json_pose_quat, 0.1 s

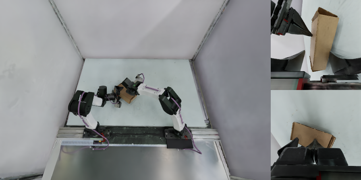R 330 64 75, 57 9 -82, -38 -85 -36, 0. L 331 136 56, 35 -87 -36, -43 19 -88, 88. Camera -179 2 985, 50 2 -87, 1 -100 -1
{"right": {"position": [0.330, 0.064, 0.075], "rotation": [0.120, -0.922, 0.244, -0.277], "gripper": 0.000}, "left": {"position": [0.331, 0.136, 0.056], "rotation": [0.014, -0.289, 0.772, -0.566], "gripper": 0.088}}

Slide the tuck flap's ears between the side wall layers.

{"right": {"position": [0.328, 0.068, 0.095], "rotation": [0.144, -0.915, 0.248, -0.285]}, "left": {"position": [0.331, 0.137, 0.054], "rotation": [0.013, -0.295, 0.770, -0.565]}}
